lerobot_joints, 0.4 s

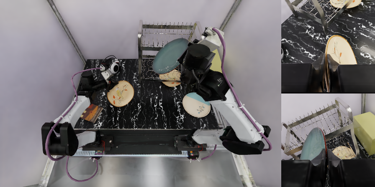R joints 46 74 101 -33 64 22, 304 -192 504, 95 -31 -3, -30 -91 -30, 5. L joints -2 71 43 5 48 25, 345 180 214, 60 -76 -26, -80 -58 -13, 5. Camera -119 10 853, 51 1 -86, 0 -100 -1
{"right_j1.pos": 46.2, "right_j2.pos": 73.6, "right_j3.pos": 100.9, "right_j4.pos": -32.9, "right_j5.pos": 64.2, "right_j6.pos": 22.5, "right_grip.pos": 6, "left_j1.pos": -2.4, "left_j2.pos": 71.0, "left_j3.pos": 43.2, "left_j4.pos": 4.8, "left_j5.pos": 47.8, "left_j6.pos": 24.7, "left_grip.pos": 6}

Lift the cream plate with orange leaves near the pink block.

{"right_j1.pos": 46.2, "right_j2.pos": 74.1, "right_j3.pos": 100.5, "right_j4.pos": -32.4, "right_j5.pos": 63.8, "right_j6.pos": 22.6, "right_grip.pos": 0, "left_j1.pos": -2.4, "left_j2.pos": 71.1, "left_j3.pos": 43.2, "left_j4.pos": 4.5, "left_j5.pos": 47.7, "left_j6.pos": 24.9, "left_grip.pos": 0}
